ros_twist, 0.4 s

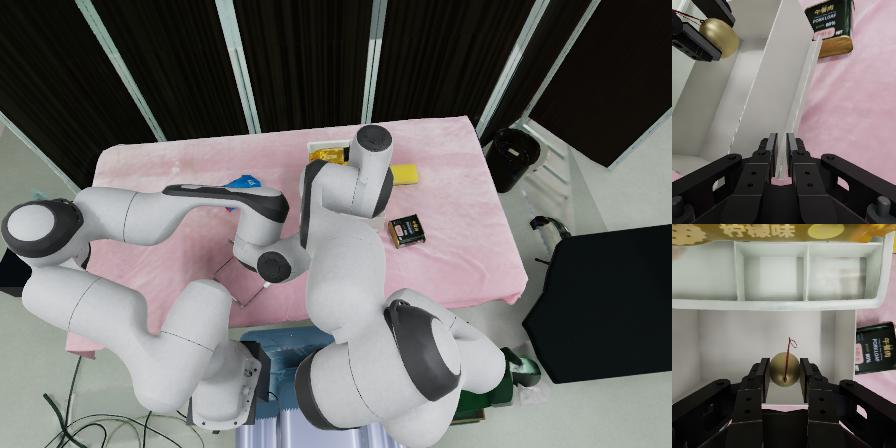R 395 -115 226, 16 1 -99, 7 -100 0, 26. L 326 -41 161, 58 -38 -72, -81 -33 -48, 10. Camera -161 -29 1145, 47 -2 -88, -2 -100 1

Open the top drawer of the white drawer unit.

right_twist: {linear: {x: 0.002, y: 0.001, z: -0.099}, angular: {x: 0.00, y: 0.00, z: 0.00}}
right_gripper: {position: 0.000}
left_twist: {linear: {x: 0.000, y: 0.000, z: 0.000}, angular: {x: 0.00, y: 0.00, z: 0.00}}
left_gripper: {position: 0.010}
